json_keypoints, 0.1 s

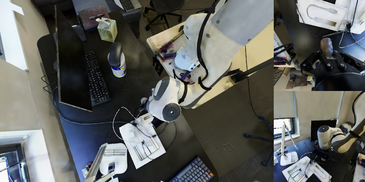R 433 141 127, 3 -34 -94, 99 12 -1, 40. Camera 562 235 873, -16 -24 -96, -87 49 2
{"arm": {"points": [429.6, 180.9, 239.9, 403.9, 137.1, 127.2, 463.0, 144.4, 126.6]}}

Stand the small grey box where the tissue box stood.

{"arm": {"points": [416.6, 154.5, 235.7, 404.2, 100.2, 129.0, 424.3, 99.3, 129.0]}}
